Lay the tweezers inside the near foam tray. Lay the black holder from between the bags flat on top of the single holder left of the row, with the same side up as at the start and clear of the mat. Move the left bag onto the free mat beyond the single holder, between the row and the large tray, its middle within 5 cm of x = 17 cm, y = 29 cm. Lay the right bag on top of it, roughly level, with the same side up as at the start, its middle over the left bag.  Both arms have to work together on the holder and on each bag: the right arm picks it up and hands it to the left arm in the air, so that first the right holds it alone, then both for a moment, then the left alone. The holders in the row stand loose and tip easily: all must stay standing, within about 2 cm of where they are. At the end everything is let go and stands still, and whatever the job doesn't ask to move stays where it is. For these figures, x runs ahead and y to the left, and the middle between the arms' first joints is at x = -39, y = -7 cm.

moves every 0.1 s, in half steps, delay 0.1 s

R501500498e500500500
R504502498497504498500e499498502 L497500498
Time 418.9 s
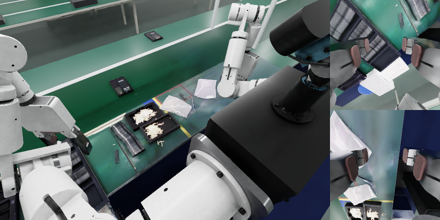C550 R598676441500600502561502420101e575632398 L408651327504600497600495492102e403608286

R510506490492510494500e499496504 L497500498
R515508484487514490500e499496504
R520510477484518488500e498492506
R526510469479522484500e498492506
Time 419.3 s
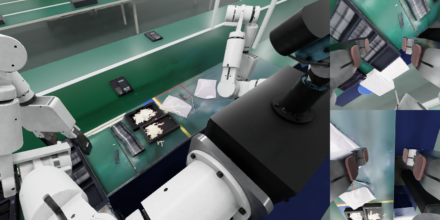C550 R601678436506599492551490415101e575631398 L408651327504600497600495492102e403608286

R529510464476524482500e498490506
R533508462475526476500e498490506
R537502458476528472500e498492506
R539498454474526468500e498490506
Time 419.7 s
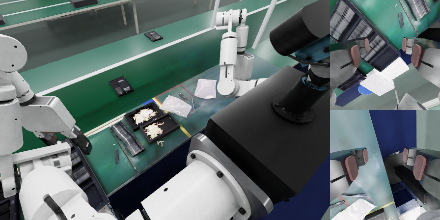C550 R608680428518595474532469410101e574630399 L408651327504600497600495492102e403608286

R540492457474526465500e497488508
R539484462476524459500e498488509
R541478466478520456500e497488508
R541474476480514453500e498488506
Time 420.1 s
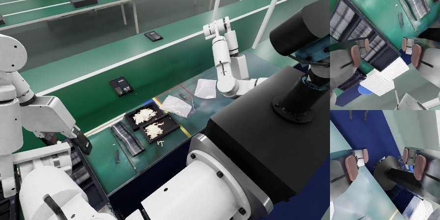C550 R618677417539577449496446416101e574628400 L408651327504600497600495492102e403608286

R538470486484508451500e498488509
R536466499488502449500e498488509
R530466513491496448500e500488510
R524470528497488450500e500488510
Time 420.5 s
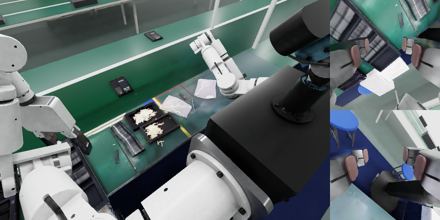C550 R626670415559555441473445421101e573626401 L408651327504600497600495492102e403608286

R516476542504484455500e498488509
R505482554508478459500e500488510
R492490567515470464500e500490507
R477500578520464473500e500490507
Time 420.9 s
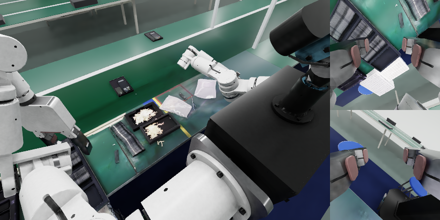C550 R629665426585529456467463413101e573623404 L408651327504600497600495492102e403608286

R463508582526462482500e500490507
R448518586531462488500e500488510
R431524586535460496500e500488513
R412530581537458508500e498490503
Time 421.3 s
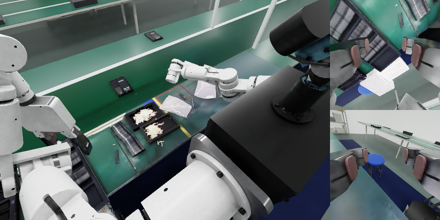C550 R618668444596527489492488401101e573622405 L408651327504600497600495492102e403608286

R398532576540462517500e499492504
R375542566541464528500e504488518
R373528560540468533500e502488514
R369516552538472539500e503494510
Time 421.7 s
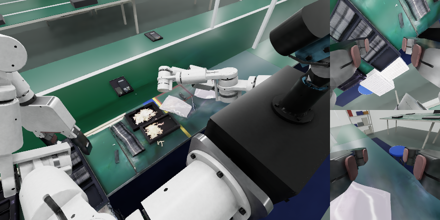C550 R594674459589540524517521404101e573620406 L408651327504600497600495492102e403608286

R362514537535478546500e503494510
R362502527534482548500e500494507
R363490520532486551500e501494506
R369482512529490552500e501494506
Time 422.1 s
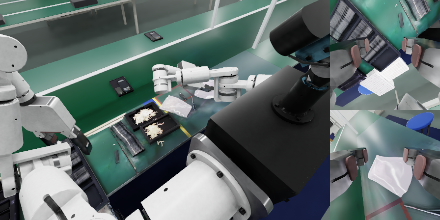C550 R570675465570556545517549414101e574619408 L408651327504600497600495492102e403608286

R376476505524492551500e501496506
R389468502522496551500e502498507
R398462499518498549500e502498507
R415462496513498542500e501496506
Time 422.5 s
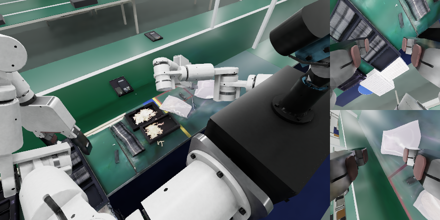C550 R543669466541568560494568427101e574619409 L408651327504600497600495492102e403608286

R425460496511500538500e501496506
R440464497509502534500e500496503
R452468497507500528500e500498503
R468476496504500518500e500498503
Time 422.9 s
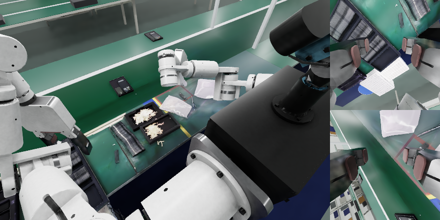C550 R530662465524572565476569432101e574618409 L408651327504600497600495492102e403608286

R481486498503500510500e499496502
R492494501e499498502
R494496501
R494496501
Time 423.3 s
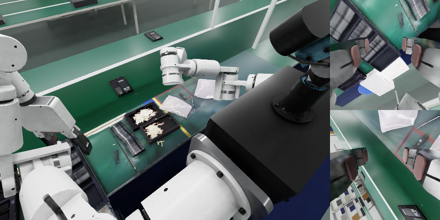C550 R528661465522572565473569433101e574618409 L408651327504600497600495492102e403608286

R497496500
R497496500
R496498502
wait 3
R478512489490500507460
R460524477481500516460
R436538465468498526493
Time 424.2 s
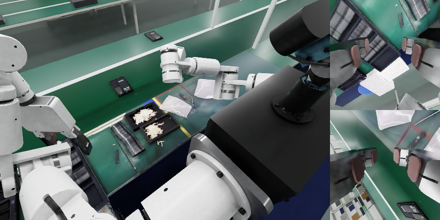C550 R523662463517578561469563428064e574618410 L408651327504600497600495492102e403608286

R418550456459496532486
R412554454456498535500
R412556451458500533507
R413556452456498532500
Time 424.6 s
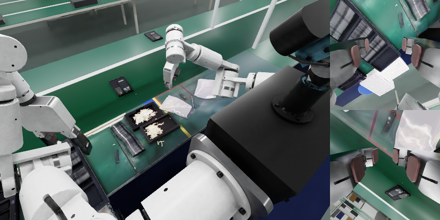C550 R506672453496593537461533414047e576618412 L408651327504600497600495492102e403608286

R413558452455498534500e536524532
R446560472473500522506e536530525
R482566491488502509500
R498542496493500502500
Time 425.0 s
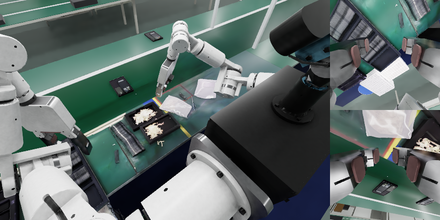C550 R491687446477596512457501410041e582624417 L408651327504600497600495492102e403608286

R501512498497500500506
hold
hold
R500500500500500500507
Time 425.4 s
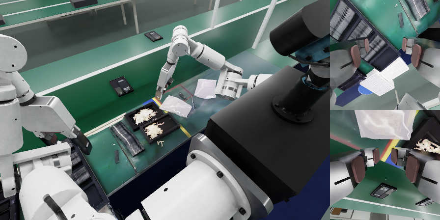C550 R491689444477597510458499409045e583626416 L408651327504600497600495492102e403608286

hold
hold
R500500500500500500507
hold
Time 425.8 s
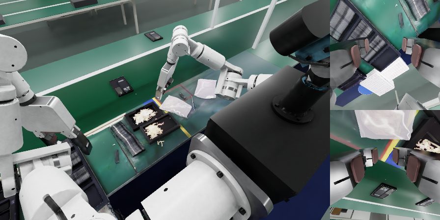C550 R491689444477597510458499409048e583626416 L408651327504600497600495492102e403608286

hold
R500500500500500500506
R500502500
R500504500
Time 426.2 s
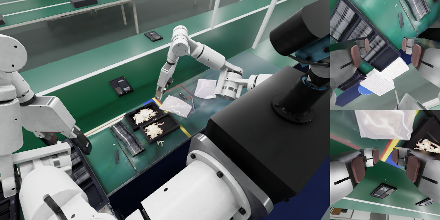C550 R491689444477597510458499409041e583626416 L408651327504600497600495492102e403608286

R502506501501500498506
R499506502
R497504500e510496513
R500504500500500500506e511496516
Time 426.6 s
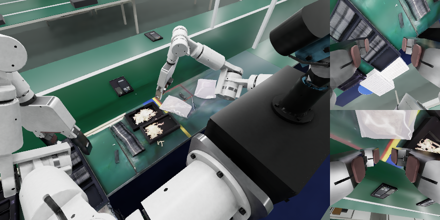C550 R490690444477597510458499409047e583626417 L408651327504600497600495492102e403608286

R503504502
R500504503
R499504502500500500505
R500506500
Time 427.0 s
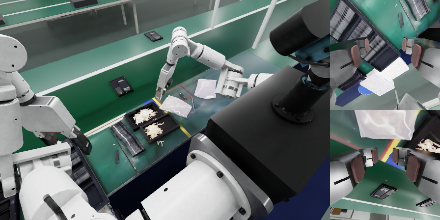C550 R490690445477597511458500409048e584625418 L408651327504600497600495492102e403608286

R500506500
R500506500500500500505e510500510
R499504502e509498512
R502506504
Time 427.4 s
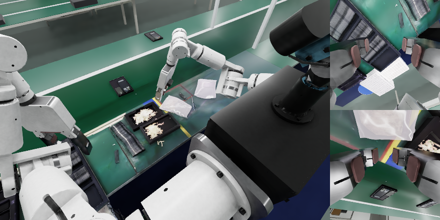C550 R490692444477597510458500409042e585625419 L408651327504600497600495492102e403608286

R502504501
R500504500500498500505
R499504502
R500506500
